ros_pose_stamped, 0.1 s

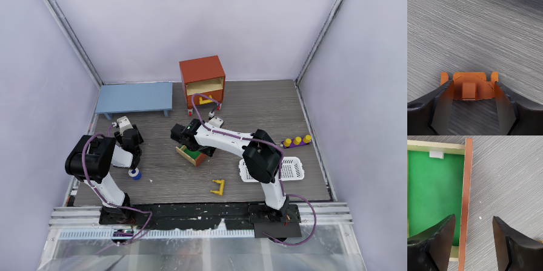R 268 -44 100, 52 -40 -76, -58 -81 3, 42. L 367 343 28, 81 44 -38, 48 -88 0, 49. Camera -164 -24 929, 51 0 -86, -1 -100 -1
right_pose: {position: {x: 0.2684, y: -0.0440, z: 0.0997}, orientation: {x: 0.895, y: -0.280, z: 0.325, w: 0.120}}
right_gripper: {position: 0.0422}
left_pose: {position: {x: 0.3670, y: 0.3430, z: 0.0278}, orientation: {x: -0.804, y: -0.205, z: -0.541, w: 0.137}}
left_gripper: {position: 0.0493}

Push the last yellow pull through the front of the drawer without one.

right_pose: {position: {x: 0.2601, y: -0.0340, z: 0.1116}, orientation: {x: 0.912, y: -0.175, z: 0.369, w: 0.050}}
right_gripper: {position: 0.0523}
left_pose: {position: {x: 0.3641, y: 0.3455, z: 0.0236}, orientation: {x: -0.807, y: -0.205, z: -0.538, w: 0.136}}
left_gripper: {position: 0.0490}
